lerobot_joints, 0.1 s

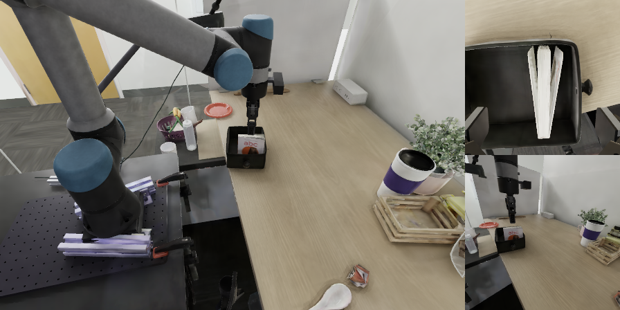R joints -179 -89 118 -119 -90 19, 445 142 155, 0 0 -100, -30 -95 0, 85. Camera 253 -451 577, 16 73 -67, 98 -22 0
{"j1.pos": -179.0, "j2.pos": -89.3, "j3.pos": 118.2, "j4.pos": -118.8, "j5.pos": -89.8, "j6.pos": 18.6, "grip.pos": 100}

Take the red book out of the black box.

{"j1.pos": -179.1, "j2.pos": -84.9, "j3.pos": 122.8, "j4.pos": -127.9, "j5.pos": -89.8, "j6.pos": 18.6, "grip.pos": 100}
